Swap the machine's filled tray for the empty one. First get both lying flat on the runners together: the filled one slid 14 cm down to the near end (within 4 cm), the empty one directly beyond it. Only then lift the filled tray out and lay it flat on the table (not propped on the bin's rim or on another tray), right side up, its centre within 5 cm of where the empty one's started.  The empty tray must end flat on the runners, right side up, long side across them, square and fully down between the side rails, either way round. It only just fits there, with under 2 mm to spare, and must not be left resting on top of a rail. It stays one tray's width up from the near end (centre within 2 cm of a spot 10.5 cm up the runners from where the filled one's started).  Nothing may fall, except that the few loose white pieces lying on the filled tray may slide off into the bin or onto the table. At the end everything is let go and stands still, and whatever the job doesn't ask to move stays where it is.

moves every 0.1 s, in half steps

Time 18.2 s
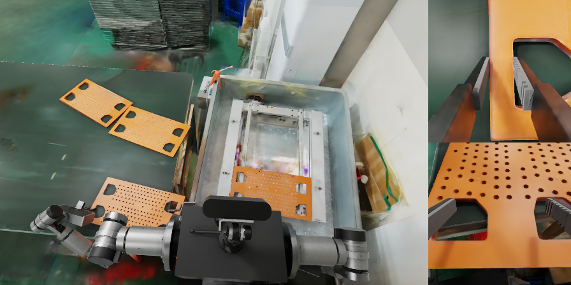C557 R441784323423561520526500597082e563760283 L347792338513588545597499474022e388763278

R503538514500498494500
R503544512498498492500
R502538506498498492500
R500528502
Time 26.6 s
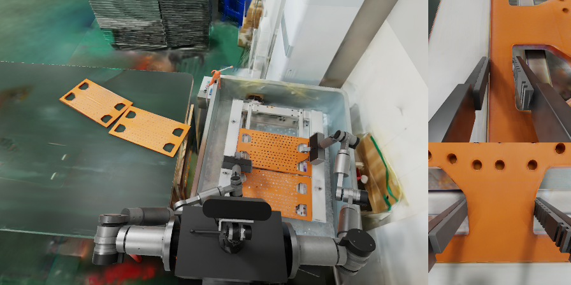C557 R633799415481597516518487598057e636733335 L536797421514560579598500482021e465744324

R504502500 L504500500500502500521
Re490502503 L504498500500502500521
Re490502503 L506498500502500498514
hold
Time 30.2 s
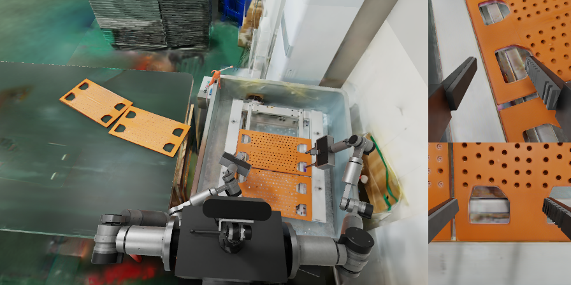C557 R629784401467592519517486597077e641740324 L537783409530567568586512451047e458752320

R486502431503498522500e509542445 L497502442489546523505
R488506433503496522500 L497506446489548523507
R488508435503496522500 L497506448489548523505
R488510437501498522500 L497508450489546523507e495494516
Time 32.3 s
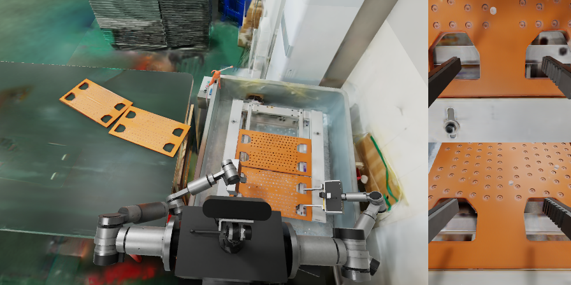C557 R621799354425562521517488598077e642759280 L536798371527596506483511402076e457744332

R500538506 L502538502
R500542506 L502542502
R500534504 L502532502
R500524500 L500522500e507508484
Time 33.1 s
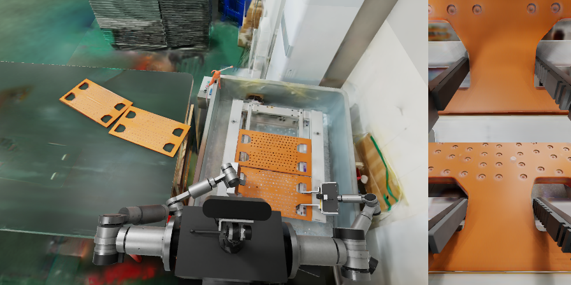C557 R621807355424562522517487598057e641760281 L536807371527596507483511402057e457747329

R502502500500500498481 L500500500500500500481
R502502500500502498484 L500500500500500500484
R500502500500500500484 L500500500500500500484
R500502500500500500484 L500500500500500500484
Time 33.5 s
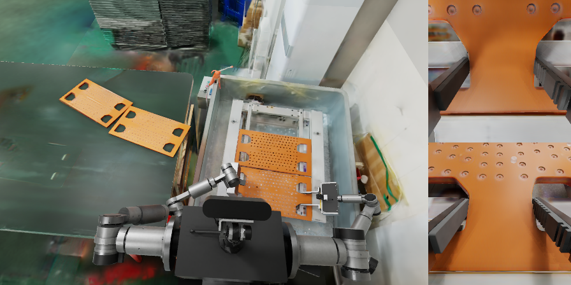C557 R621807355424562522517487598057e641760281 L536807371527596507483511402056e457747329

R500492500 L500492500
R500484498 L500482498
R500474498 L500472496
R500466498 L500464496
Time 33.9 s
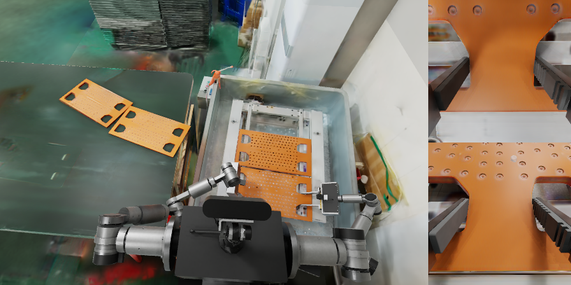C557 R620805354425563521518489598056e641760280 L535804370526596506483510402056e457746329

R500460496 L500460498
R500456496 L500458496
R498474498 L502474498
R498492500 L502492500
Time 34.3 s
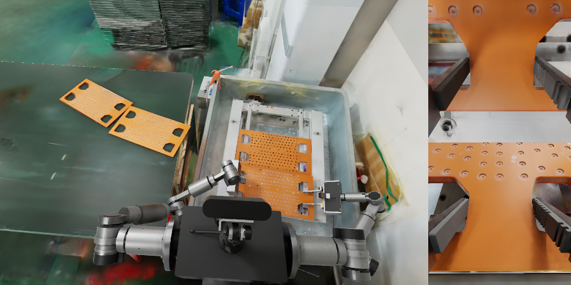C557 R620798353425562521518489598057e641760280 L535798370526596506483511402056e458745330

hold
hold
R490480505 L490482505
R480464507 L480464507
R467446512 L467446512
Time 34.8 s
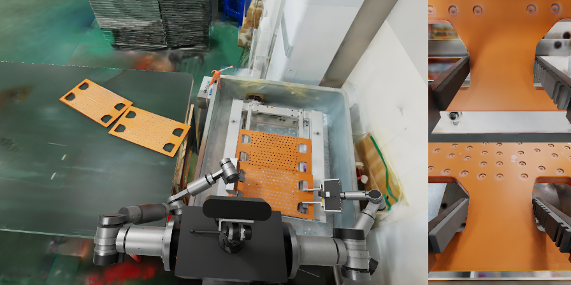C557 R617793354425563521518489598057e640760281 L532792371527596506483511402056e457745331

R455436515 L455436515
R433428520 L435428520
R417424523500500500490 L417424523
R399434524 L401434526498502500490
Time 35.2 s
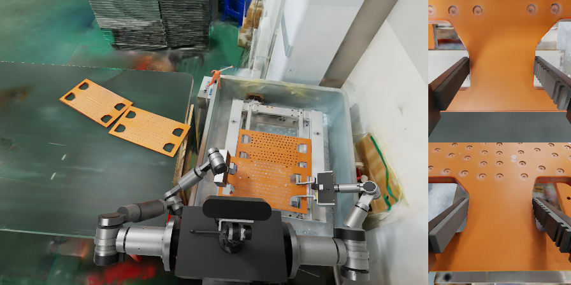C557 R603778358425563521518489598057e634762288 L517777375527596505483510402056e452744336

R389446525498498500490 L389446527
R381462525 L381464527498500500490
R377472525 L377476525
R375482523500500502490 L375484523498500502490
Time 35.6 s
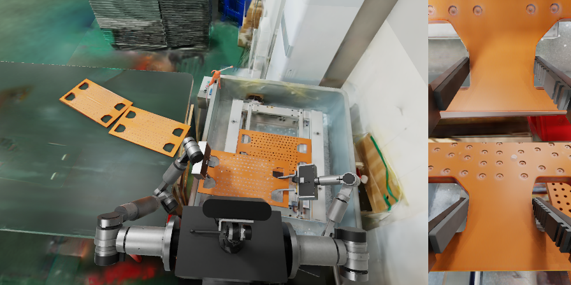C557 R578771363425563520518491598057e621764297 L492770379527596503483508402056e440745341

R373486524 L375488523e421504523
R373488520498500500490 L375490521498500500490e415502519
R373488516 L373490520
R372490512498498502490e437498518 L371492514498500502490
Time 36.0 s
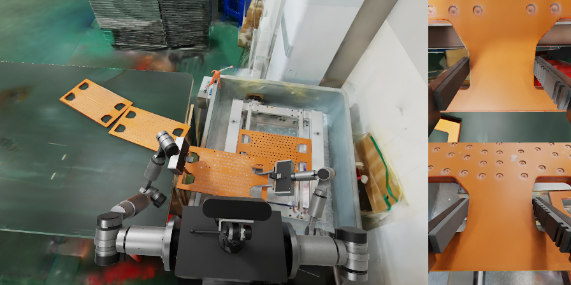C557 R551769367425563519518493598057e606765301 L466768383526596502483507402056e423746343

R370490508e437496514 L372492510496500502490
R372492504498500500490 L372494504
R372494498 L372496500
R371496492498500502490 L371500494498498500490e395492486
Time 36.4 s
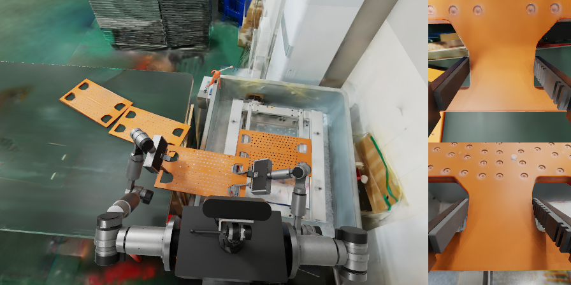C557 R524769367425564518519495598057e591764303 L439767384526597500482505402056e407746342

R371496488 L371500490496500500490e391488480
R373498483496498500490 L371500484
R373498479 L373502479496498502490
R372500475 L374504475
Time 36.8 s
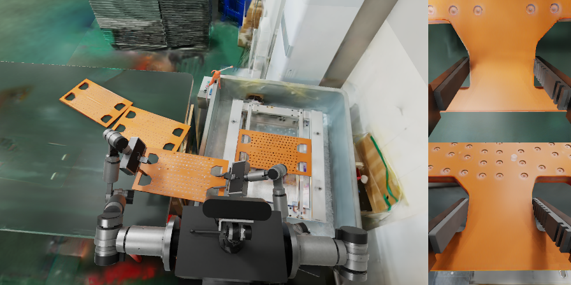C557 R498769364425564516518497598057e577761301 L412767380525597498483502402056e387743336

R374502471498500502490 L374504473e401480450
R374502469 L374506471498500500490e399474444
R374500467 L374506469496500502490
R376504465498500502490 L376508465
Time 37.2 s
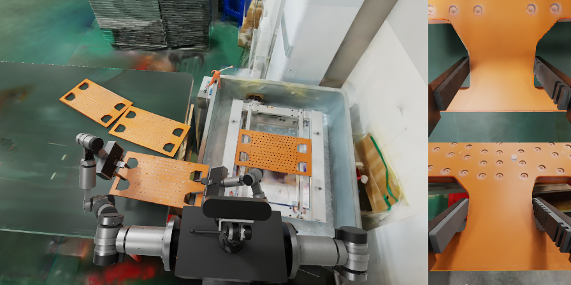C557 R472770357424563515519499598057e564757296 L386768374525597496482501402056e369739326

R376510463 L376512463
R381522457498500500490e461478490 L381526457
R389532450e467480492 L387536453496500500490
R413546449 L411552447
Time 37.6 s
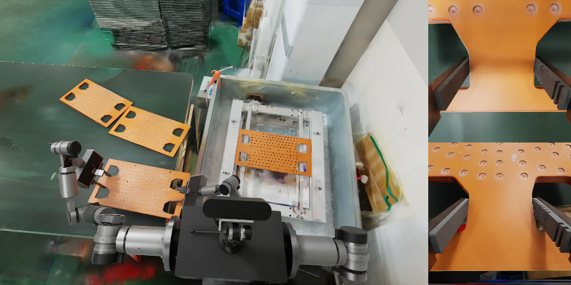C557 R448776348424564515519500598057e555753293 L363775365525597495482500402056e360737314

R431558446 L431562444
R453558453 L453558449
R466550460e505508488 L467552456
R478536471e510508501 L478538471
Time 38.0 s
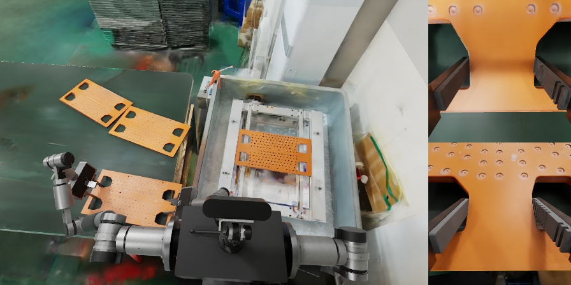C557 R439788339424564515519500598057e554753288 L354786355525597494482499402056e359741303

R485526481 L485528479
R494518492 L491520490
R498514498 L498516496
R498510500 L500512500
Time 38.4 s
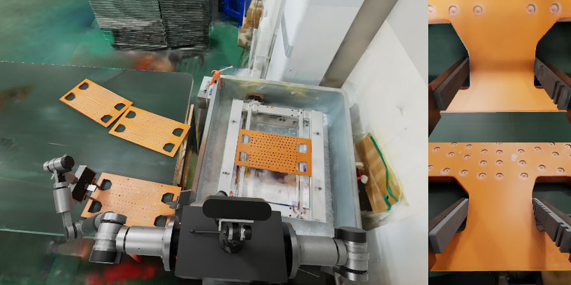C557 R437792337424564515519500598057e555754288 L352790354525597494482499402056e359742301

R500510500 L500510500
R500508500e511504515 L500510500
R498508500e511504519 L500510500
R500504502 L500504500
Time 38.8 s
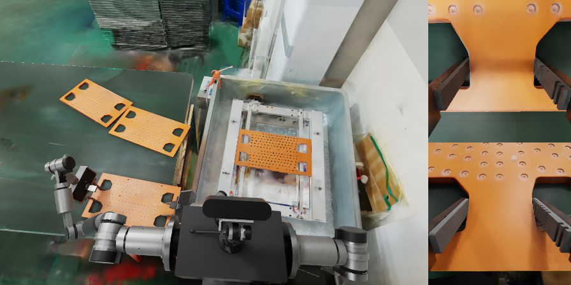C557 R437792337424563515519500598057e556755290 L352792354525597495482499402056e359743300

hold
hold
hold
R500498500500498500521 L500496498500500500522
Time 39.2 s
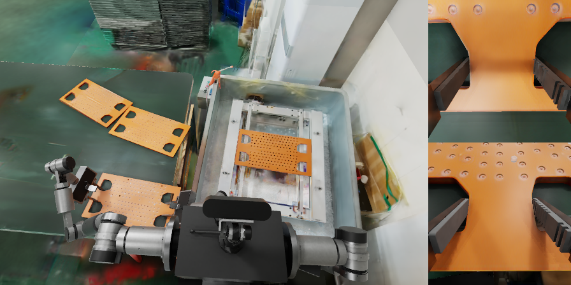C557 R437792337424563515519499598059e556755290 L352792354525597495482499402059e359742300

R500496500500500500522 L500494498500500500522
R508488498498502500515 L500486500500500500515
R514480497 L500480500
R530468498e523514509 L500466502
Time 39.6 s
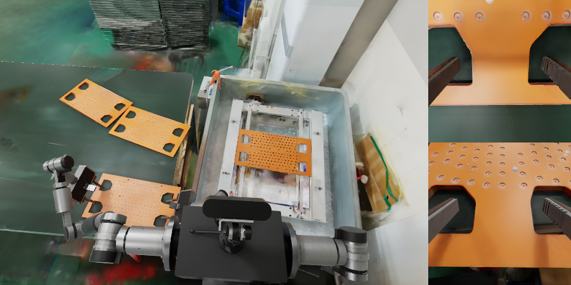C557 R438788336423562514518500598077e557755290 L352788354525597494482499402077e359741301

R544458497e531518510 L500454502
R558456505 L498446502
R567454512 L498442500
R557464513 L500450500
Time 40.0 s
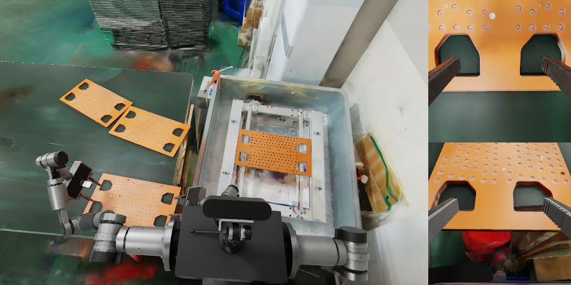C557 R450778338423562515518499598077e563759292 L352777354525597494482499402077e357738304

R543472509 L500462502
R522486505 L500480502
R506498502 L500494500
hold
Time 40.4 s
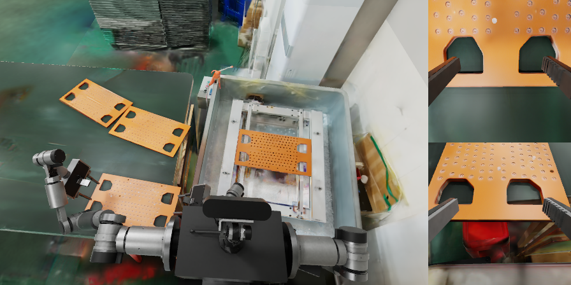C557 R454776338423562515518500598077e565760293 L352774354525597495482499402077e356736305

hold
hold
hold
hold
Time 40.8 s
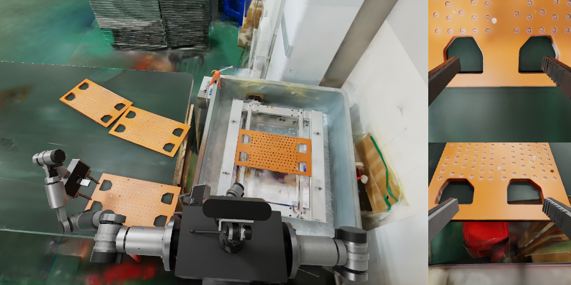C557 R454776338423562514518500598077e565760293 L352774354525597495482499402077e356736305

hold
hold
hold
hold
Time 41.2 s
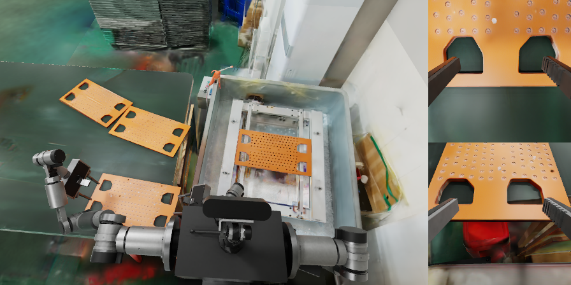C557 R454776338423562514518500598077e565760293 L352774354525597495482499402077e356736305

hold
hold
hold
hold
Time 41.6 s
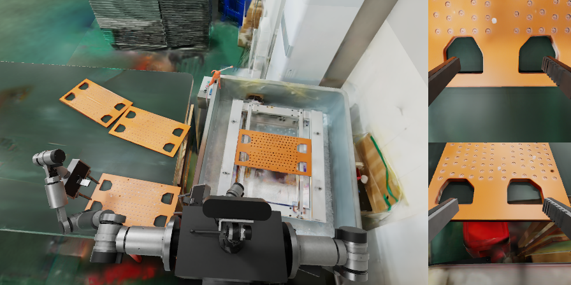C557 R454776338423562514518500598077e565760293 L352774354525597495482499402077e356736305

done
